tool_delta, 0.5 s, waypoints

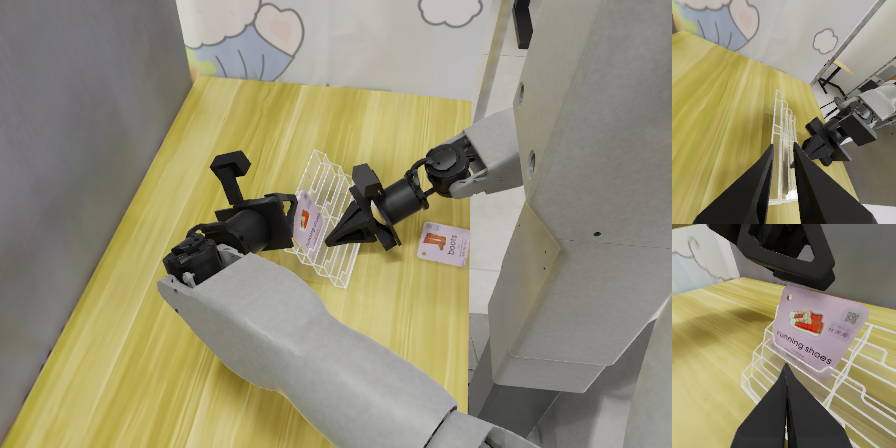R -7 694 541, -86 34 -37, -40 0 92, 0. L -75 612 545, 41 37 83, 87 -45 -23, 23. Camera 740, 0 77 64, 100 0 0

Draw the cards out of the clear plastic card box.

R490500500500497500500 L486503506500500499501
